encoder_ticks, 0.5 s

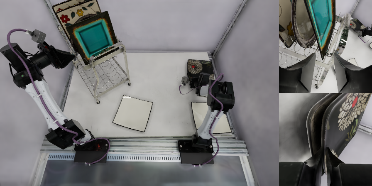R joints -10 115 49 29 -4 -92, 476 -415 29, 80 -8 -59, 59 -6 81, 6. L joints 38 77 95 -35 76 5, 317 346 452, 77 -63 -11, -60 -77 20, 38. Camera -171 15 969, 49 1 -87, 2 -100 -1
1939,3355,2611,2377,2006,1004,6,2476,2922,3131,1649,2914,2102,38

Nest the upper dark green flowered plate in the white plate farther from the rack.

1997,3197,2587,2270,2123,1086,0,2476,2922,3131,1649,2914,2102,38
